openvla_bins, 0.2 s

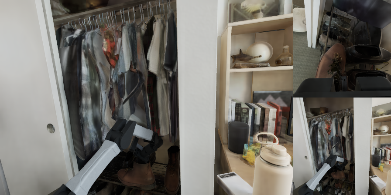R -37 421 921, -58 59 56, 24 -53 81, 6. Camera 492, -6 -98 -18

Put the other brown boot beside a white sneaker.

129 132 129 128 127 128 0
